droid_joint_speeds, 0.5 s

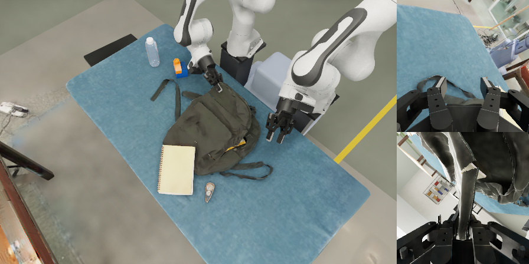R joints 11 7 -13 -161 98 105 -73, 354 -50 143, 22 94 -26, -77 1 -63, 10. L joints -4 -30 12 -170 123 156 138, 403 300 216, 72 36 -60, 69 -46 56, 52. Camera 907 426 1093, -30 -35 -89, -75 66 0

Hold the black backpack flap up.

[0.00, -0.10, 0.02, 0.21, -0.23, 0.07, 0.75, 1.00, 0.03, 0.01, -0.10, -0.01, 0.06, 0.04, -0.06, 0.39]
